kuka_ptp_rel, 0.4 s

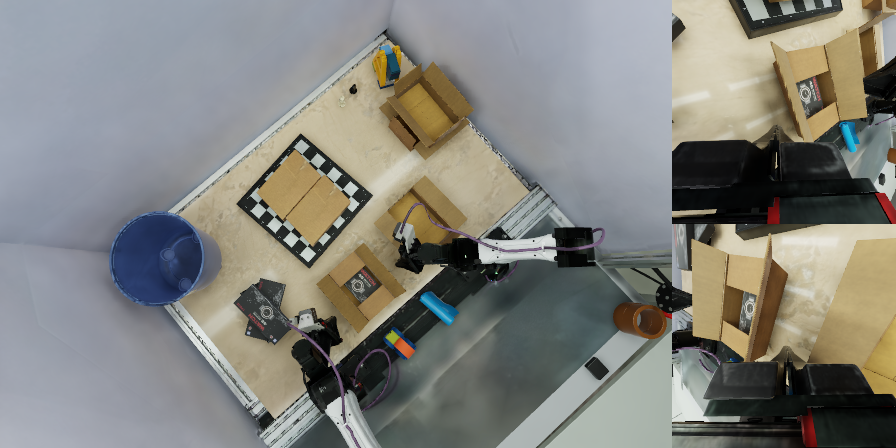R joints 51 61 22 -4 1 40, 162 -73 68, 47 56 -68, 31 -83 -46, 0. L joints -7 38 19 -29 31 -8, 169 191 83, 50 -57 -65, -34 -82 46, 0. Camera 276 84 1353, 8 -7 -99, -66 -75 0

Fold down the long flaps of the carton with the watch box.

R: PTP_REL {A1 -0.07, A2 0.06, A3 -0.08, A4 0.11, A5 -0.02, A6 -0.02}
L: PTP_REL {A1 -0.49, A2 -0.71, A3 -0.39, A4 0.07, A5 -0.49, A6 -0.67}
